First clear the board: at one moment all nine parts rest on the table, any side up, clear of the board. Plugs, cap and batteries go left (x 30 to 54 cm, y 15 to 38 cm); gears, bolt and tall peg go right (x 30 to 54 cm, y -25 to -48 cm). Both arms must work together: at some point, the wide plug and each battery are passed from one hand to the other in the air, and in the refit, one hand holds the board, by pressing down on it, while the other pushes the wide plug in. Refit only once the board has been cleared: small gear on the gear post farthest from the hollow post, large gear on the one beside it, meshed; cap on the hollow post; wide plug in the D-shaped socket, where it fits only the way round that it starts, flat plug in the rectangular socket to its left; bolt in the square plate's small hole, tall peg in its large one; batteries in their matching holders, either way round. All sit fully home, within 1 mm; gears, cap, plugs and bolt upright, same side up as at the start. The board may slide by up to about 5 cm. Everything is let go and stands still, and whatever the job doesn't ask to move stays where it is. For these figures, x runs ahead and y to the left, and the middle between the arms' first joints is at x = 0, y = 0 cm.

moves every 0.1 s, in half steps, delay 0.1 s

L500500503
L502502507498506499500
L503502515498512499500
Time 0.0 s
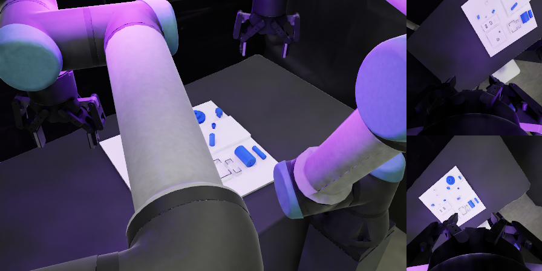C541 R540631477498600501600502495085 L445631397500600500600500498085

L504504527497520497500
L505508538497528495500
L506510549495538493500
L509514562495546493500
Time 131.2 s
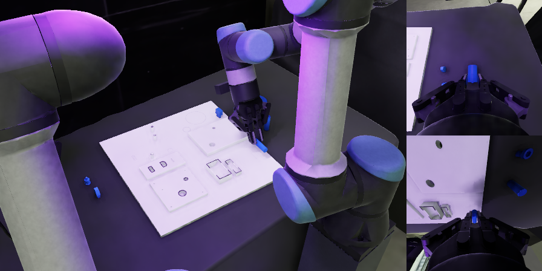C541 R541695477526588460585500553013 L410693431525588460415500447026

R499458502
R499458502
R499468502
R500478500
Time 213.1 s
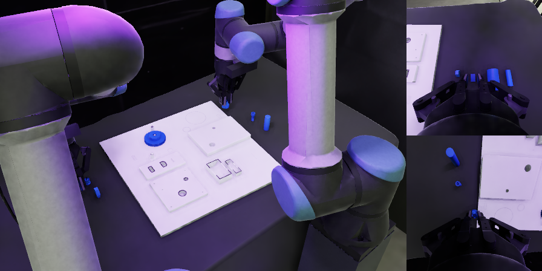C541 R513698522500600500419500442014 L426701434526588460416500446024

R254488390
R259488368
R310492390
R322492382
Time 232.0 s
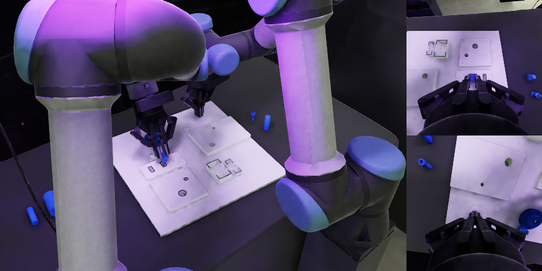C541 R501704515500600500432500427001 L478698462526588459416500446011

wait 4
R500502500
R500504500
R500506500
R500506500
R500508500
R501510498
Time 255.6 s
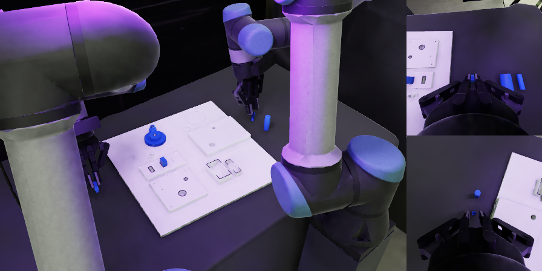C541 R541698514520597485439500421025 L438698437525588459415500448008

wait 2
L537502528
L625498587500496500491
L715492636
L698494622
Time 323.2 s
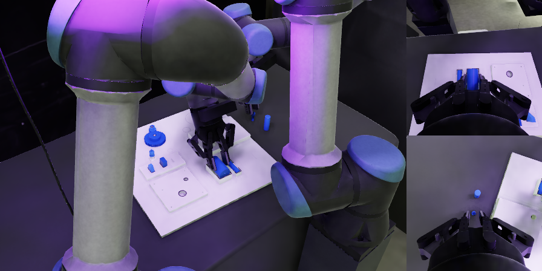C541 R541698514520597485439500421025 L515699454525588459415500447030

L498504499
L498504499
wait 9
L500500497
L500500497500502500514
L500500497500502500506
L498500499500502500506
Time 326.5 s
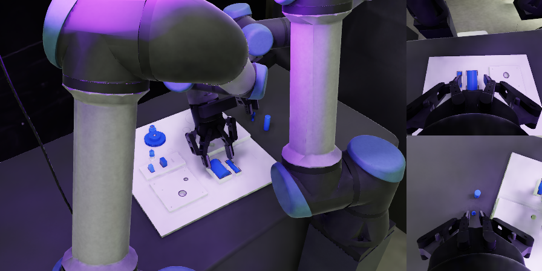C541 R541698514520597485439500421025 L515695453524588459415499448057

L501494506
L501494506
L501496506
L502496504
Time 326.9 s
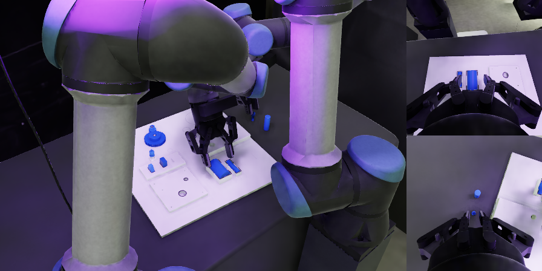C541 R541698514520597485439500421025 L515694453524588459415499448057

hold
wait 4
L479502501
L423500509
L341496511503498500500
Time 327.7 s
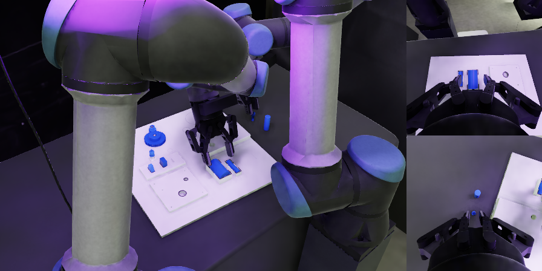C541 R541698514520597485439500421025 L514694454524588459415499448057

L248492507
L277496503
L220492482502498501500
L288496478
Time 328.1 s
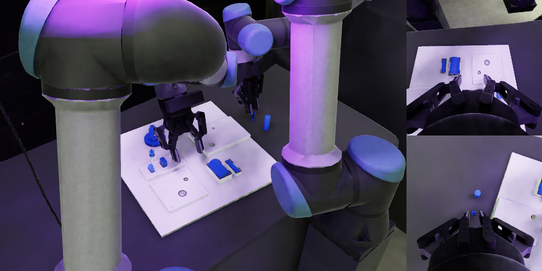C541 R541698514520597485439500421025 L489692456525589461415500447057

L238492450
L299494454
L256490426497498500500
L239486399496498499500
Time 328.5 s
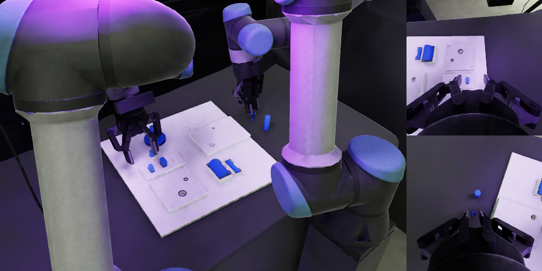C541 R541698514520597485439500421025 L464691452524589462415500447057

L288490411
L299488401495498496500
L344492416
L392496437
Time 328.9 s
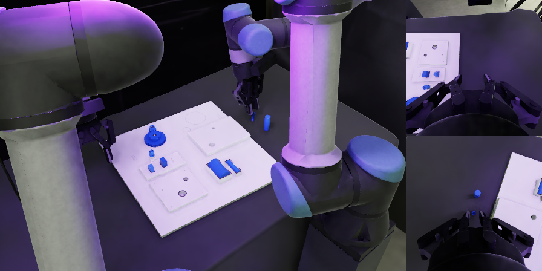C541 R541698514520597485439500421025 L434689440525588461416500446057

L432500460
L463504475
L482504488
L491506492
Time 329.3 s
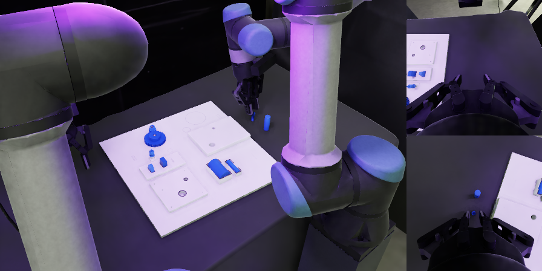C541 R541698514520597485439500421025 L426688436526588460416500446057

L495506496
L497506497
L498504499
hold
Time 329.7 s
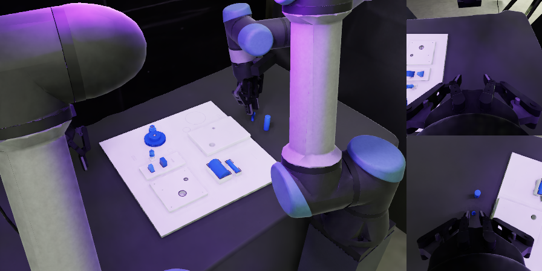C541 R541698514520597485439500421025 L426688435526588460416500446057

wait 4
R502508501
R504522501
R504530501
R504528501
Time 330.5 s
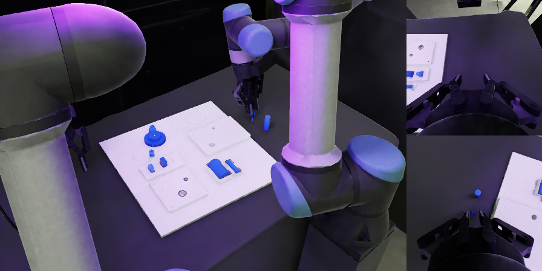C541 R541699514520597485439500421025 L426689435526588460416500446057

R504520501
R503514500
R503508500
R501506498
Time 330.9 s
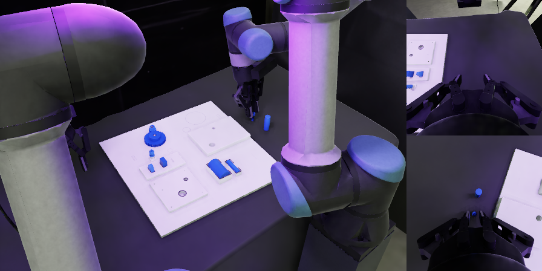C541 R541702514520597485439500421025 L426689435526588460416500446057

R501504498
hold
hold
hold
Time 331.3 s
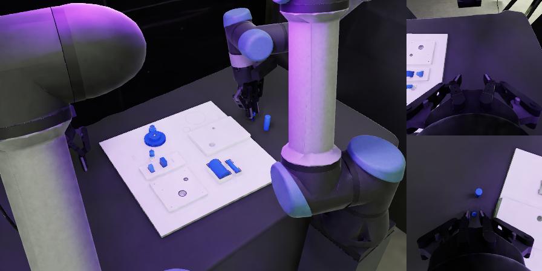C541 R541702514520597485439500421025 L426689435526588460416500446057

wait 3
R500498500500498500475
R500498500500498500475
R500498500500498500475
hold
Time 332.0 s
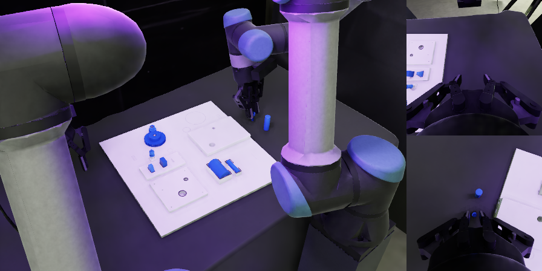C541 R541702514520597485439500421013 L426688435526588460416500446057

R500500500502500501487
R500500500502500501489
R500500500502500501489
R499500502500500500489
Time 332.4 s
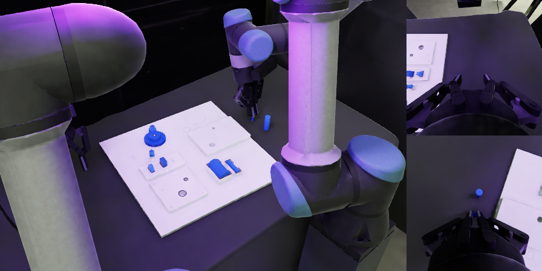C541 R541702514520597485440500420011 L426688435526588460416500446057

hold
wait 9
R501490498
R501480498
R501470498
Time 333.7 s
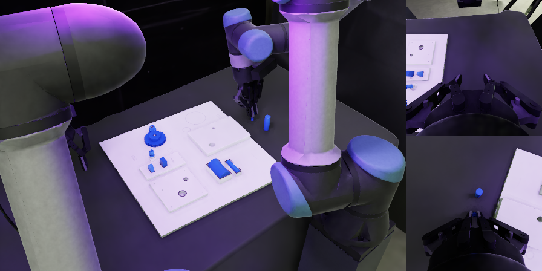C541 R541702514520597485440500420011 L426688435526588460416500446057

R500462500
R502458501
R502456501
R502454501
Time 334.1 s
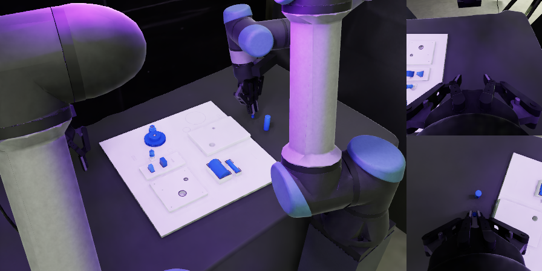C541 R541698514520597485440500420011 L426688435526588460416500446057

R502454501
R500454503
R500454503
R500464503
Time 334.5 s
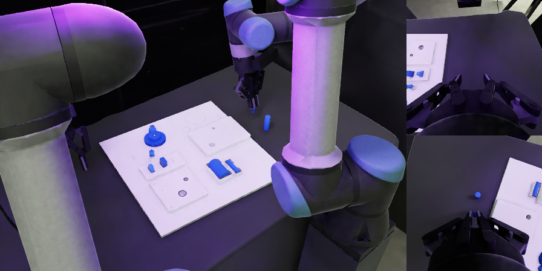C541 R541693514520597485440500420011 L426688435526588460416500446057

R502474501
R502482501
R502488501
R502492501
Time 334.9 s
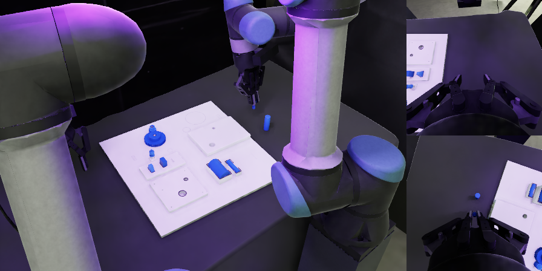C541 R541690514520597485440500420011 L426688435526588460416500446057

R502494501
R502496501
hold
hold
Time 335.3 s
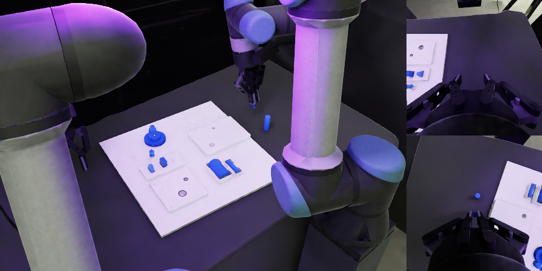C541 R541690514520597485440500420011 L426688435526588460416500446057

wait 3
R483504489
R441508459
R382514411500500503490
R323522349
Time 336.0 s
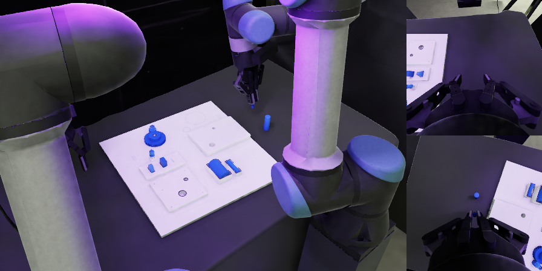C541 R538690512520597485440501420011 L426688435526588460416500446057

R346522363
R322526314
R317528269
R355522305
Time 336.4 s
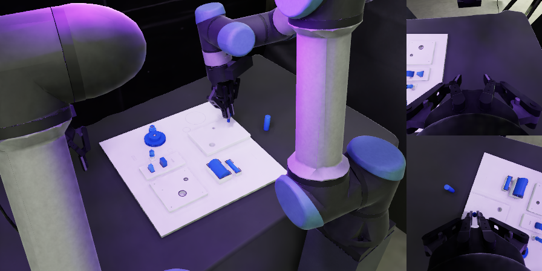C541 R517692493519597486440500420011 L426688435526588460416500446057

R357524268
R402518326
R409518306
R424518306500500497490
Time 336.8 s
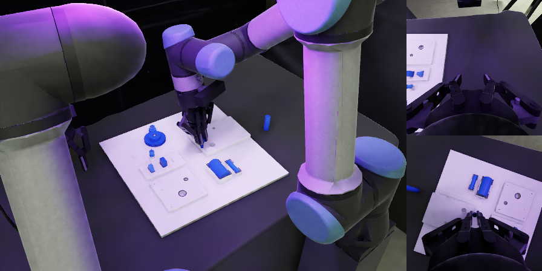C541 R501695469519597486440500420011 L426688435526588460416500446057

R439516328
R459512373
R477508418
R488504454
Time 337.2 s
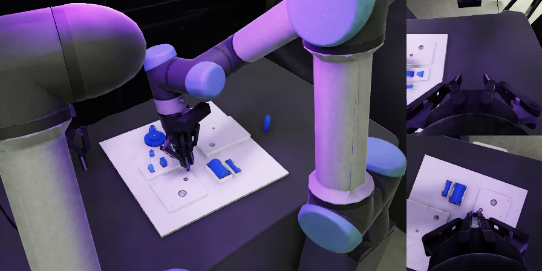C541 R494696451520597486439501420011 L426688435526588460416500446057

R495502475
R499502489
hold
R502500504
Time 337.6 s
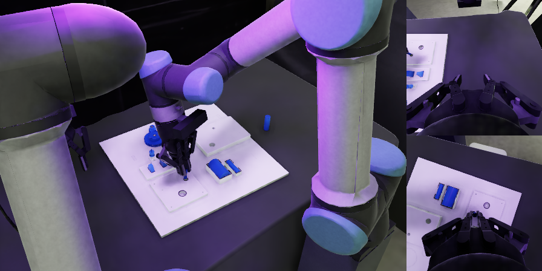C541 R493697447520597486440501420011 L426688435526588460416500446057

R502500507
R502500507
R502500507
R502500507
R502500504
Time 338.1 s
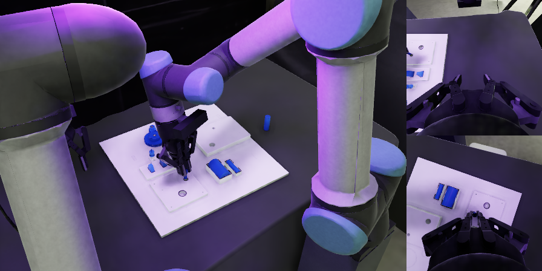C541 R493697447520597485440501420011 L426688435526588460416500446057

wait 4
R498502499
R500504497
R500506497
R500506497
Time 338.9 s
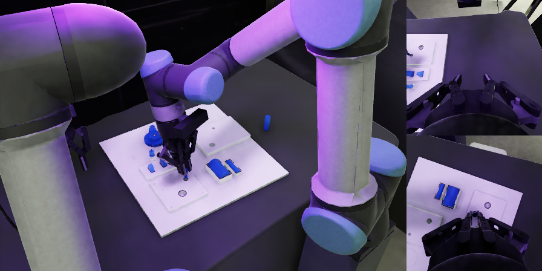C541 R493697448520597486439501420011 L426688435526588460416500446057

R500506497
R501506498
R501504498
R501504498
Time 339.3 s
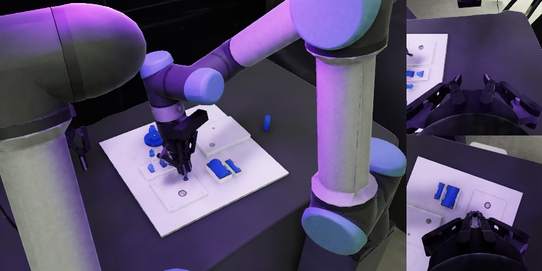C541 R493697448520597486439501420011 L426688435526588460416500446057

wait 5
R500502500
R500504500
hold
R500504500
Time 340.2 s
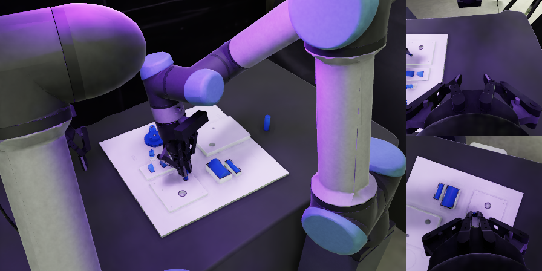C541 R493698447520597485440501420011 L426688435526588460416500446057

R500506500
R500504500
R500506500
R500506500
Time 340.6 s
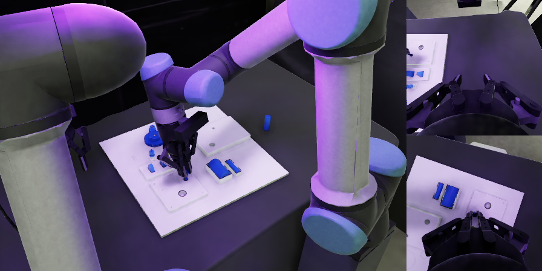C541 R493698447520597486440501420011 L426688435526588460416500446057

R500506500
R500504500
hold
hold
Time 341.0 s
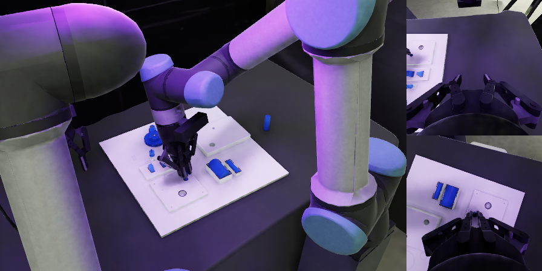C541 R493699447520597486440501420011 L426688435526588460416500446057

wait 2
R500502500
R500504500
R500506500
R500506500
R500508500
R500508500
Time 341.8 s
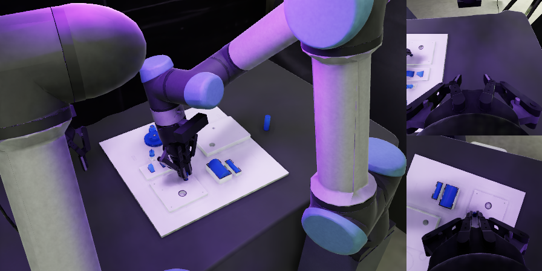C541 R493700447520597485440501420011 L426688435526588460416500446057

R500508500
R500508500
R500506500
hold
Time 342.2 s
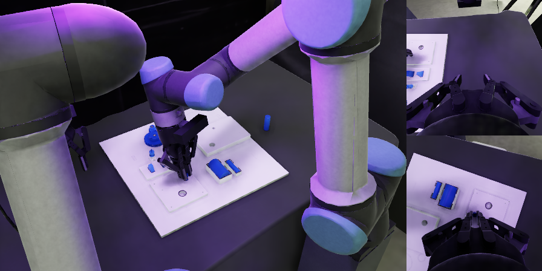C541 R493701447520597486440501420011 L426688435526588460416500446057

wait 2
R500502500
hold
R500500500500500500514
R500500500500500500510
R500500500500500500510
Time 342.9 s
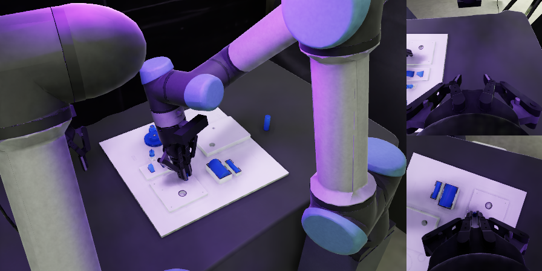C541 R493701447520597486440501420011 L426688435526588460416500446057

R500500500500500500510
hold
hold
hold
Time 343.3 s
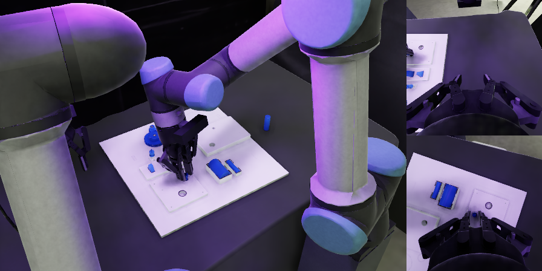C541 R493701447520597486440501420021 L426688435526588460416500446057

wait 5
R500490500
R500480500
R500470500500500500507
R499462502499500502507
R499468502499500502507
R497476503499500502507
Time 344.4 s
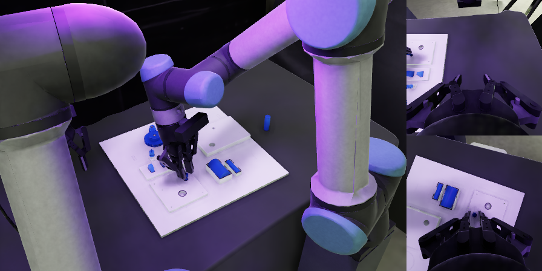C541 R494698447520597485440500420027 L426688435526588460416500446057

R497484503
R497490503
R497492503
R497492503
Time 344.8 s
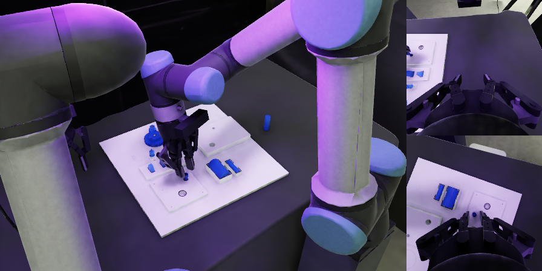C541 R494697447520597485440500420028 L426688435526588460416500446057

R497494503
R497496503
hold
hold
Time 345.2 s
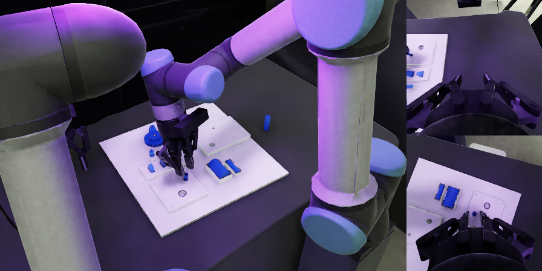C541 R493696447520597485440500420028 L426688435526588460416500446057

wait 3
R507500511
R521498543
R547496593502498501500
R581494644
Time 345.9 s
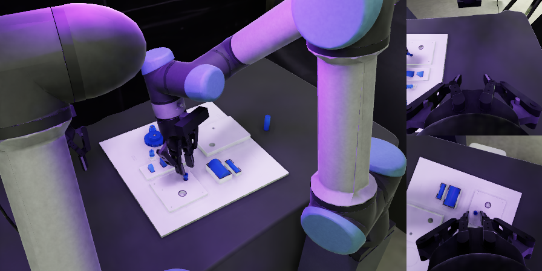C541 R494696451519597485440500420028 L426688435526588460416500446057

R622490689503496503500
R661488716503494503500
R637490673
R665490675
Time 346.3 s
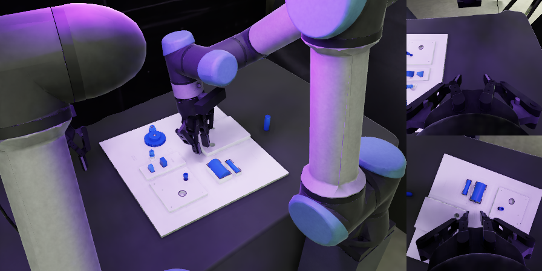C541 R508694473518597486441500419028 L426688435526588460416500446057

R685488665501496498500
R709488662500496497500
R669490621
R669490603
